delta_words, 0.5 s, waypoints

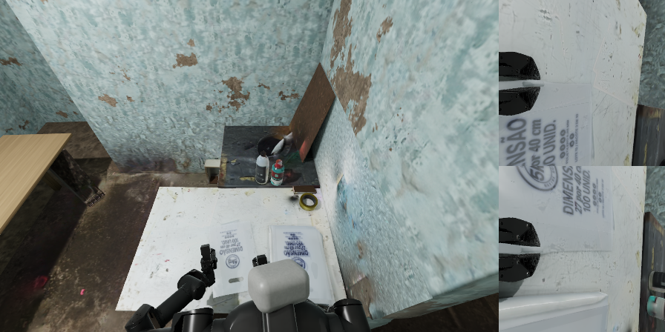R 42 1331 468, -14 64 76, 98 1 18, 9. L -239 1328 516, -14 64 76, 98 0 18, 9. Camera 1353, 0 75 67, 100 0 0

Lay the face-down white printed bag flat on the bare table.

R right 1 down 2 near 1 tipaway 0 close 9 L down 4 near 3 tipaway 0 close 9
